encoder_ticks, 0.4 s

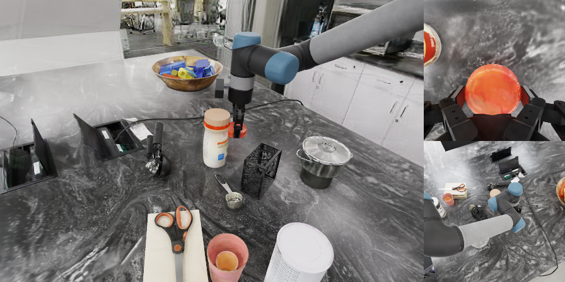R joints -197 -51 85 -123 -90 -48, 703 -77 51, 0 0 -100, 51 -86 0, 75. Camera 390 577 504, 43 -69 -58, -83 -55 4
-196,1463,3011,643,1024,1502,75

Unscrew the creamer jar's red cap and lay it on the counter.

-197,1468,3026,624,1024,1511,35
